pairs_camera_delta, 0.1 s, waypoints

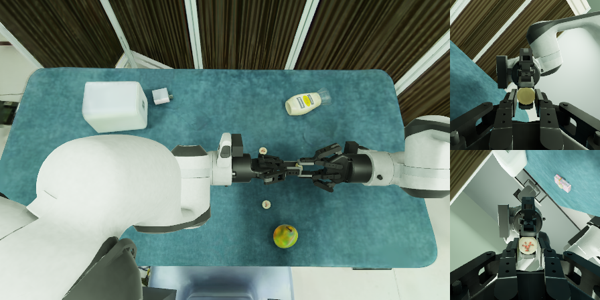R 204 46 681, -100 -1 -1, -1 92 39, 24. L 172 47 682, 100 0 1, 0 39 -92, 24. Camera 854, 1 -37 -93

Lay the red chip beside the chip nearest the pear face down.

R: position x=+4 y=+0 z=+0 rotation rx=+0.0 ry=+0.4 rz=-0.1 grip=+20 | L: position x=-2 y=-1 z=-1 rotation rx=+0.0 ry=-0.2 rz=+0.4 grip=-24
